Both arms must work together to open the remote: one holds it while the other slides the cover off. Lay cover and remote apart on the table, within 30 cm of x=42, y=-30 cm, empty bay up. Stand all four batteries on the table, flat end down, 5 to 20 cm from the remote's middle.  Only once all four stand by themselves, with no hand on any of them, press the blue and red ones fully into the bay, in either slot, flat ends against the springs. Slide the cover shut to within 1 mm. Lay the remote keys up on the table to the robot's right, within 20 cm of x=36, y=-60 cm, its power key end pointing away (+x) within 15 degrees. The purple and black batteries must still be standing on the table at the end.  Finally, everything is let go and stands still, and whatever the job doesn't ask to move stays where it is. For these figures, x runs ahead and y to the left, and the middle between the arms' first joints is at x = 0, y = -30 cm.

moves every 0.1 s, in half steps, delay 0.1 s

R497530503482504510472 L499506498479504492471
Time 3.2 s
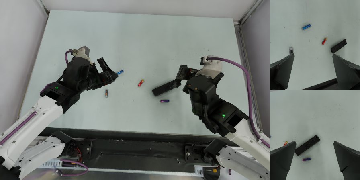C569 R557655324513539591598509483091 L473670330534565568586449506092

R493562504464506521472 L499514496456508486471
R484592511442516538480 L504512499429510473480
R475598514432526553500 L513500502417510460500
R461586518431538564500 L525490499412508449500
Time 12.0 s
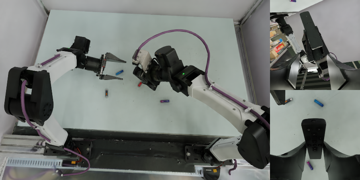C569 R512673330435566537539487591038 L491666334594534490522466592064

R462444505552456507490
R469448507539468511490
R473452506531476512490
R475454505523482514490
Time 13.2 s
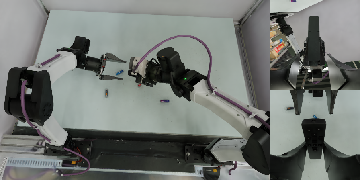C569 R507666331425555537521467592038 L491666334594534490522466591064

hold
R502504501
R502504501
R502504501
R502504501
R502504501
R502504501
R502504501
R502504501
R502504501 L518496490
R502502501 L535492483502500499500
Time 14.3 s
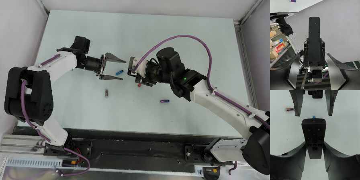C569 R506666331425555537521467592038 L491666334594534490522466591064

R502502501 L535490483
R502502501 L537478491506498498500
L530476504510494497500
L530480502508494498500
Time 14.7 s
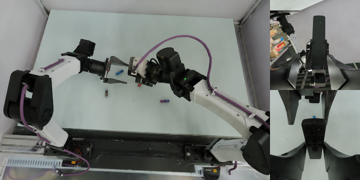C569 R507666331425555537521467592038 L496666329593534488523468592064

L528482502506494498500
L519468509506496498500
L510454512506496498500
L505458511506496498500
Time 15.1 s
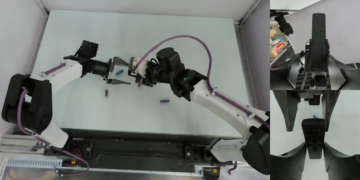C569 R507666331426556537521467592038 L499664328593534489523468592064

L505462511506496498500
L505470511506498498500
L506478513506498500500
L506480513506498500500
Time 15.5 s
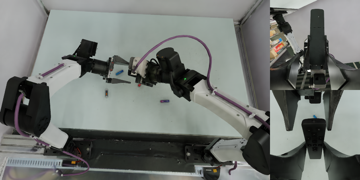C569 R507666331426556537521467592038 L499662328594534490522467592064

L506480513506498500500
L505482509
L502488506
L501492502
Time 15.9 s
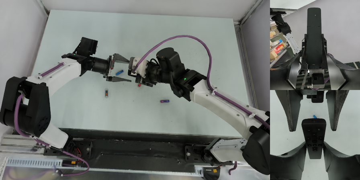C569 R507666331426556537521467592038 L500660329594534491521465591064

L501496502
hold
hold
L500500500499500498460
